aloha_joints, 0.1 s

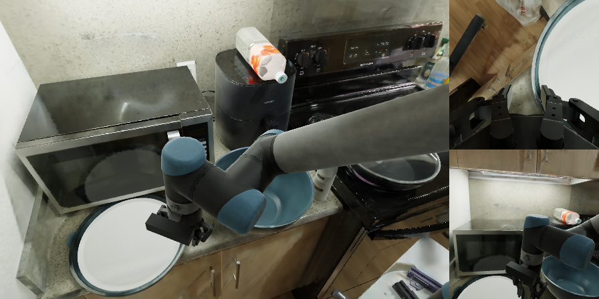R joints -161 -75 115 -136 -89 -107, 460 301 90, 8 5 -100, 81 58 9, 40. Camera 124 418 683, 61 -42 -67, -57 -82 0
[-2.816, -1.303, 2.011, -2.371, -1.551, -1.869, 0.47]

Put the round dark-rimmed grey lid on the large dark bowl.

[-2.806, -1.244, 1.967, -2.372, -1.545, -1.931, 0.47]
